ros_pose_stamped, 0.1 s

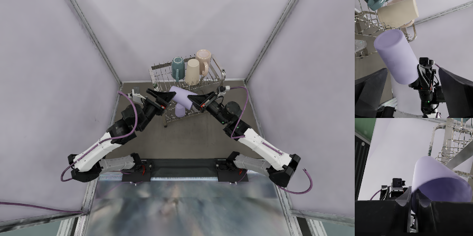R 235 -35 444, 71 68 17, 22 2 -97, 5. L 216 63 460, 87 -49 -2, -15 -31 94, 92. Camera -167 12 965, 49 3 -87, 0 -100 -3
right_pose: {position: {x: 0.2354, y: -0.0351, z: 0.4440}, orientation: {x: -0.607, y: 0.211, z: -0.350, w: 0.682}}
right_gripper: {position: 0.0054}
left_pose: {position: {x: 0.2164, y: 0.0627, z: 0.4603}, orientation: {x: 0.672, y: 0.245, z: 0.452, w: 0.533}}
left_gripper: {position: 0.0919}

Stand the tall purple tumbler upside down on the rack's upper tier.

right_pose: {position: {x: 0.2249, y: -0.0406, z: 0.4745}, orientation: {x: -0.571, y: 0.205, z: -0.353, w: 0.713}}
right_gripper: {position: 0.0000}
left_pose: {position: {x: 0.2163, y: 0.0647, z: 0.4634}, orientation: {x: 0.669, y: 0.246, z: 0.455, w: 0.534}}
